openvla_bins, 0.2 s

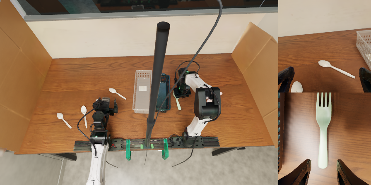R 283 35 1042, 1 52 86, 99 -15 7, 36. L -196 47 921, 3 -77 63, 100 8 5, 92. Camera 985, -1 -51 -86

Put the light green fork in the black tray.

128 131 130 128 128 128 97 128 128 128 128 128 128 255
